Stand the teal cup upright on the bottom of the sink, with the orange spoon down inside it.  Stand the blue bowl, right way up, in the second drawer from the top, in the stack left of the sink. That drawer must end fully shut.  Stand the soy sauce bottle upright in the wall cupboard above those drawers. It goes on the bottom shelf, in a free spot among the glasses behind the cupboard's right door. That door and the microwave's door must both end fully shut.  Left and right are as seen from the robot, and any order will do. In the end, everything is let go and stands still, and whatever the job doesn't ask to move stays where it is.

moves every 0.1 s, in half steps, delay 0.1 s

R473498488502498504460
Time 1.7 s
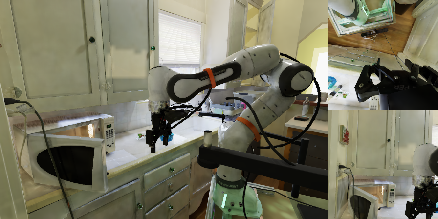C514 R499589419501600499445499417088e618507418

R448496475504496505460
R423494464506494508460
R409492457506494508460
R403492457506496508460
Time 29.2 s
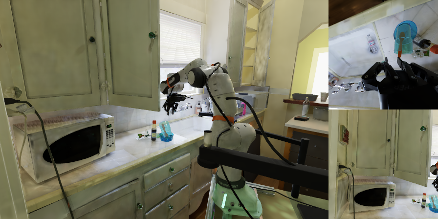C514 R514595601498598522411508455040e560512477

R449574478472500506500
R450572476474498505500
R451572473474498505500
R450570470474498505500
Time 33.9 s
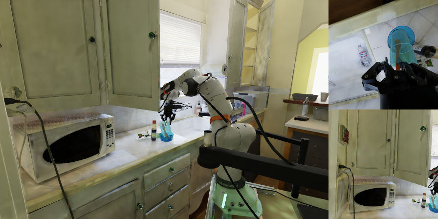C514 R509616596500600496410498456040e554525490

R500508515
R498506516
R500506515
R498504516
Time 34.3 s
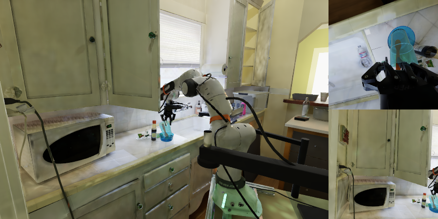C514 R510617597500600495410498456040e554526491

R500502515
R500498511
R501496506
R501496502
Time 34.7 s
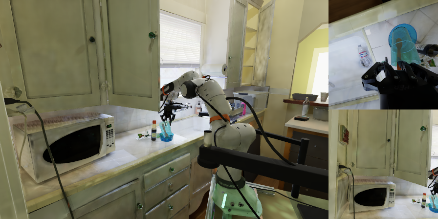C514 R509618598501600495410499456040e553528492

hold
hold
hold
hold
R500500496500502500460
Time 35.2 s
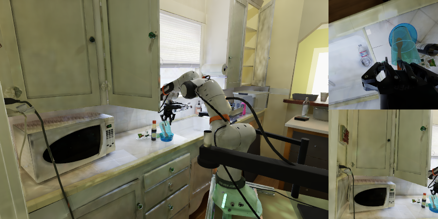C514 R509618599501600495410499456040e553528493

R500500496500502500460
R500500496500502500462
R500500496500502500472
R500500496500502500482
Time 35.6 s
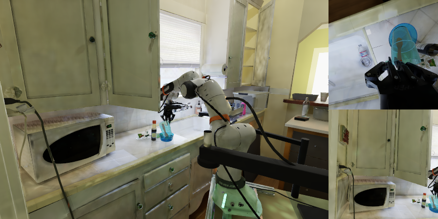C514 R509618599501600495410499456018e553528493

R500500496500502500492
R500500496500502500492
R500500496500502500492
hold
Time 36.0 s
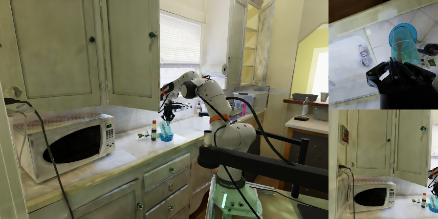C514 R509618599501600495410499456008e553528493

hold
hold
hold
R504476489515498509492
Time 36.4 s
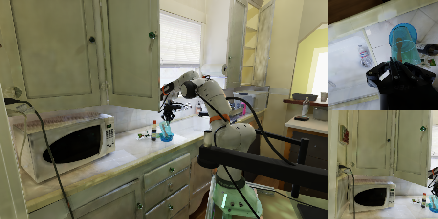C514 R509618599501600495410499457008e553527492

R507454482531498515492
R509418474539498520492
R510390463542498521492
R524378470540504517492
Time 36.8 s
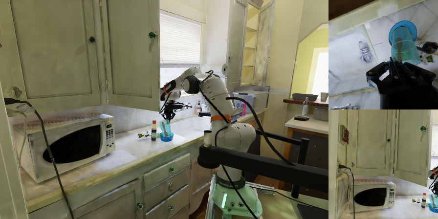C514 R509612599495600508410499457008e556519485

R538378481539510514492
R560416507532518508492
R576454530525526502492
R582482549520532500492
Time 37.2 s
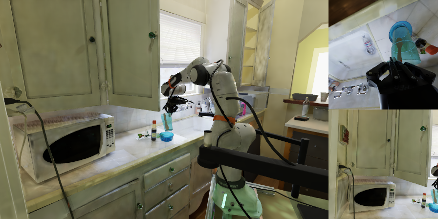C514 R514596597490596526408501462008e563508472

R584496562517534499492
R580498570516534497492
R578494573516534497492
R576498578518538496492
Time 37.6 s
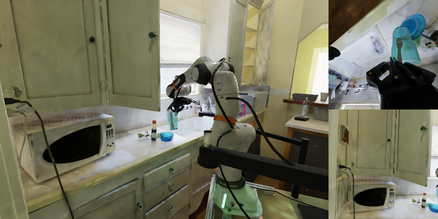C514 R528596602497594534402504478008e565506470

R575502581520540496492
R570512581522544495492
R565520579521548493492
R553530573523550492492
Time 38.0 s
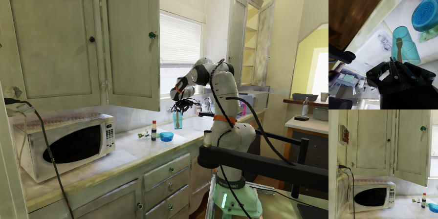C514 R541597609507591540400508500008e565508472

R544534570523552492492
R537538569523552492492
R532538569525552491492
R533538571525552491492
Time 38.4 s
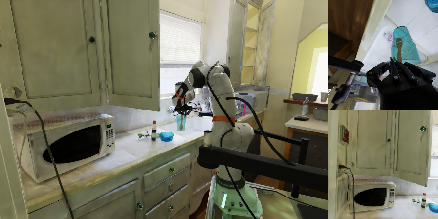C514 R549605613522588543405510528008e561511476

R533536571524550490492
R534536573524550490492
R536536572525552487492
R542538576522552486492
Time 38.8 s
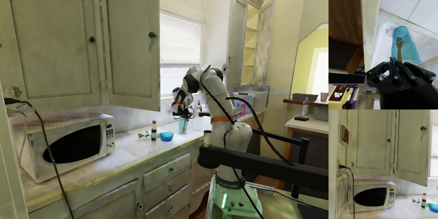C514 R555613618535583543416509553008e554518482

R541540580521552484492
R542542586521548484492
R542544591520544485492
R538548592519540488492
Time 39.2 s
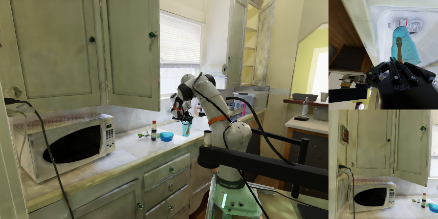C514 R564622624550578538434507574008e548528490

R534550594518538490492
R534554592516534491492
R532558589514530492492
R526560580512522493492
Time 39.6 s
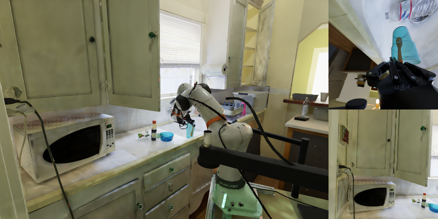C514 R573630632561573531451504587008e546543499

R517558569510514493492
R508550558507508495492
R493532544506504498492
R488526538
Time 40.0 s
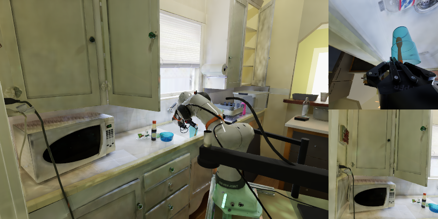C514 R580639638565571528460502591008e549556506

R486520532
R486520528
R486522523
R485522522
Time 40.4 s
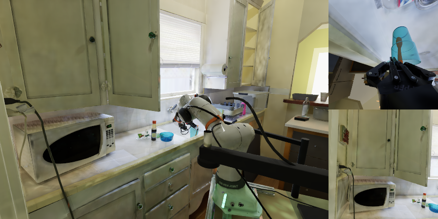C514 R582642640566570528461501592008e550561508

R485522520
R483520521500498500492
R484520522
R481516521
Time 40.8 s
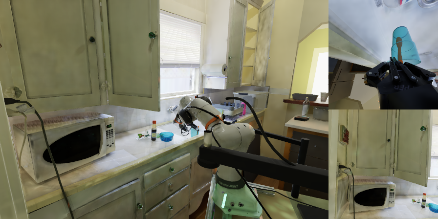C514 R584645641566570527461501592008e551563509

R478512519
R474508516
R473506514
R473504514
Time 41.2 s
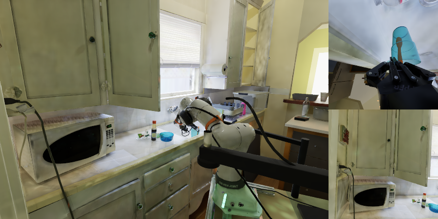C514 R584646642567569528461501592008e552565509

R473506514
R476502515
R479496516
R485490515
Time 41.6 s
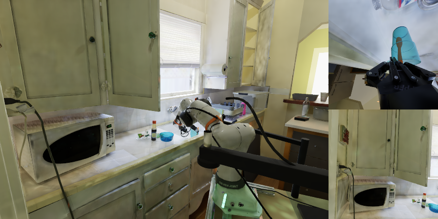C514 R583648642566570527462501592008e552567510

R490486513
R497488508
R502492504
hold
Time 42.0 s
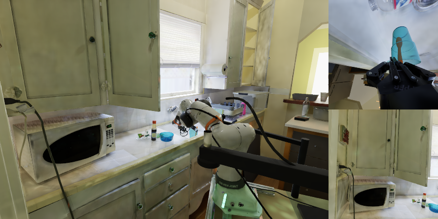C514 R581647643566570528461500592008e552569510

hold
R500502496
R498502496
hold
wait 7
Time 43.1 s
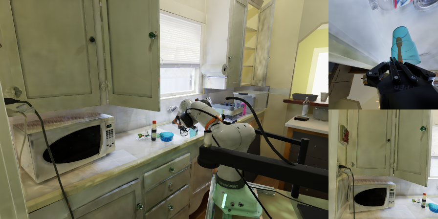C514 R581647644566570528460501592008e553569510

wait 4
R501514502502502499492
R501528502503502497492
R502530504
R500538504
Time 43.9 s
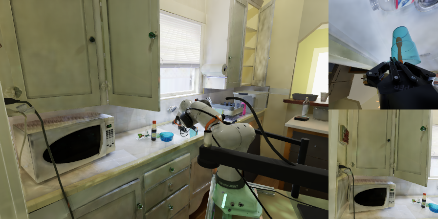C514 R581648643566570528460502592008e552569510

R500538509506502498492
R499534513507500497492
R498530516507500497492
R497526519507500497492
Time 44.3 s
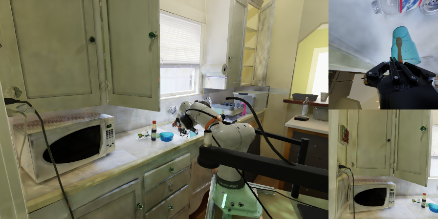C514 R582653642567569526460503592008e552572510

R497522519508500499492
R497522519508500499492
R499524518508500499492
R500520520508500499492
